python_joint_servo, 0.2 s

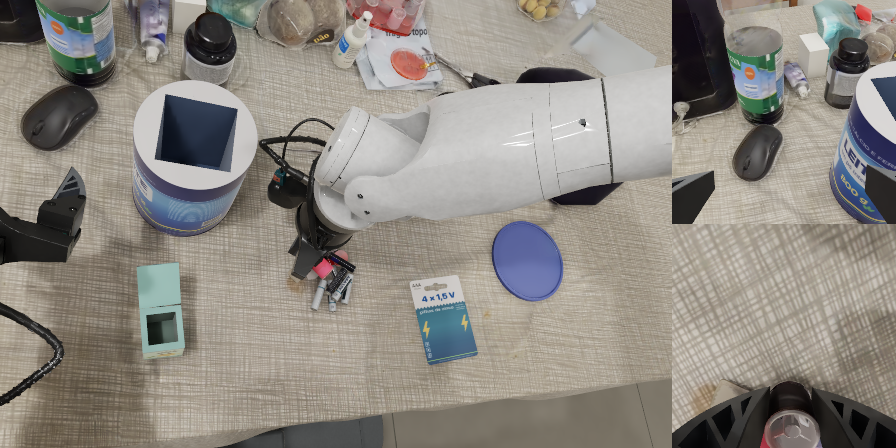R joints 0 -84 -46 -87 120 43 -18, 341 -9 33, 0 -1 -100, 87 -50 0, 22. L joints 115 -82 -125 -134 10 50 -57, 360 306 220, 78 -22 -59, -27 -96 0, 90. Camera 148 204 704, 30 -34 -89, -10 -94 32
right.servo_j([0.001, -1.464, -0.794, -1.510, 2.092, 0.743, -0.313])
right.gripper.move(0.022)
left.servo_j([2.015, -1.438, -2.188, -2.342, 0.172, 0.871, -1.000])
left.gripper.move(0.090)

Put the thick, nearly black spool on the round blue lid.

right.servo_j([0.076, -1.441, -0.811, -1.575, 2.101, 0.740, -0.287])
right.gripper.move(0.012)
